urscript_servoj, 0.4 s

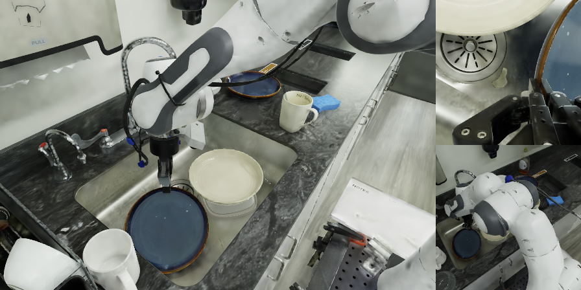R joints 2 38 4 -103 12 133 -44, 606 109 -45, -16 19 -97, -63 74 24, 6. Camera 205 449 542, 44 -63 -64, -80 -60 5
servoj([0.0433, 0.6659, 0.0774, -1.8002, 0.2099, 2.3156, -0.7764])
rq_move(238)

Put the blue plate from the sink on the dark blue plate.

servoj([0.0409, 0.5717, 0.0804, -1.8618, 0.2054, 2.2788, -0.7558])
rq_move(255)
